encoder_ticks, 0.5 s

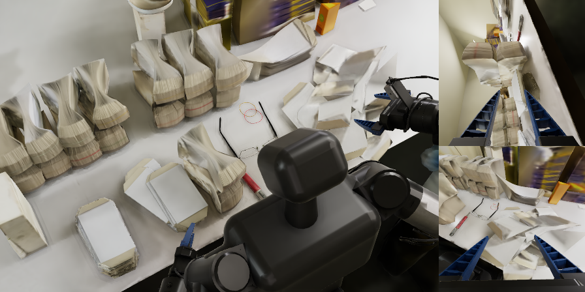R joints 50 -44 -70 -130 64 -66 52, 236 -409 180, 74 32 -59, 37 -93 -4, 101. L joints 61 43 3 -137 -33 -35 126, 198 176 79, 72 -66 -19, -12 14 -98, 51. Camera -317 385 1667, 39 -23 -89, -50 -87 0
2620,1551,1255,564,2776,1302,2640,101,2745,2540,2077,487,1669,1651,3486,51

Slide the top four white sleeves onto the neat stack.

2620,1551,1255,564,2776,1302,2640,101,2738,2543,2050,488,1666,1671,3493,50
